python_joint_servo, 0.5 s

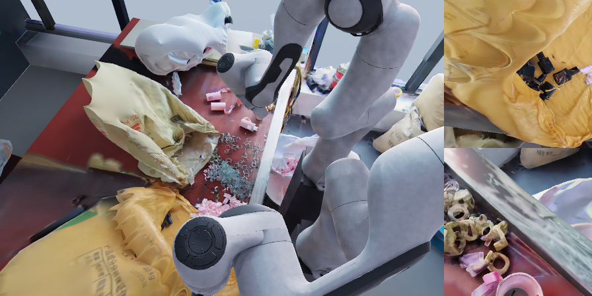R joints -52 3 27 -157 -39 137 -162, 277 -334 97, -39 -27 -88, -58 82 1, 11. L joints 14 -33 21 -152 13 119 69, 298 361 312, 0 -1 -100, 2 -100 1, 78. Camera 248 471 1002, 11 -53 -84, -98 -20 0
right.servo_j([-0.911, 0.046, 0.466, -2.734, -0.686, 2.383, -2.823])
right.gripper.move(0.011)
left.servo_j([0.238, -0.584, 0.358, -2.651, 0.220, 2.082, 1.200])
left.gripper.move(0.078)

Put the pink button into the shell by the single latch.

right.servo_j([-0.927, 0.077, 0.439, -2.756, -0.788, 2.426, -2.781])
right.gripper.move(0.006)
